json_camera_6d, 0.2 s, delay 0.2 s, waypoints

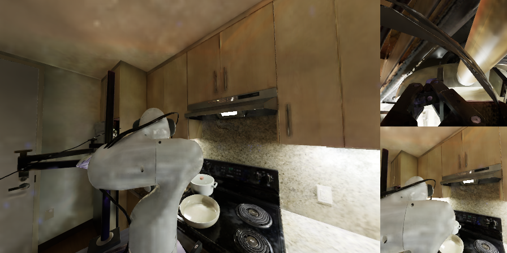R -93 599 791, 68 73 -7, 7 3 100, 65. Camera 685, -2 -100 4
{"arm": {"position": [-0.093, 0.599, 0.791], "rotation": [-0.732, 0.680, 0.027, 0.069, 0.035, 0.997], "gripper": 0.065}}

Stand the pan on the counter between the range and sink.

{"arm": {"position": [-0.097, 0.607, 0.792], "rotation": [-0.752, 0.658, 0.035, 0.079, 0.037, 0.996], "gripper": 0.065}}
